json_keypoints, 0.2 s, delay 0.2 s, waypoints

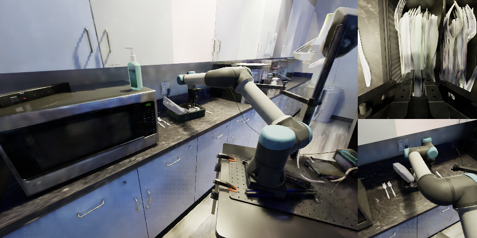R 679 488 80, -5 -10 -99, -75 66 -3, 10. Camera -595 225 519, 87 27 -41, 30 -95 0
{"arm": {"points": [684.5, 500.4, 199.1, 690.3, 478.2, 80.3, 667.4, 498.2, 79.4]}}

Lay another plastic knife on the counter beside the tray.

{"arm": {"points": [674.8, 488.8, 234.6, 685.0, 479.4, 115.0, 669.9, 492.6, 114.4]}}
